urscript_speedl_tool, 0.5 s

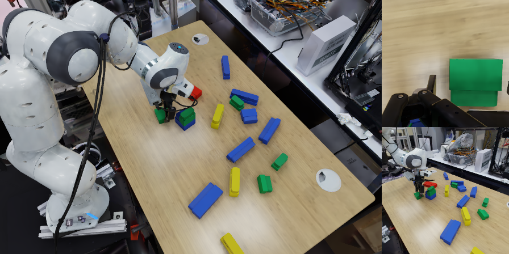R -120 947 660, -24 96 -11, -38 1 93, 88. Camera 978, 0 85 53, 100 0 0

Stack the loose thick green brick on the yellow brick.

speedl(in_tool([0.000, 0.001, 0.000, 0.00, 0.00, 0.00]), a=5)
rq_move(1)
